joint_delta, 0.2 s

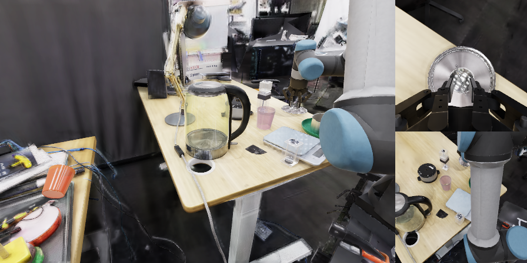R joints -214 -58 109 -155 -96 22, 583 -259 37, 14 -22 -97, -84 -55 0, 26. Camera -94 521 394, 82 -31 -48, -36 -93 -2

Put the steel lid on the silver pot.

R499508498493500499501
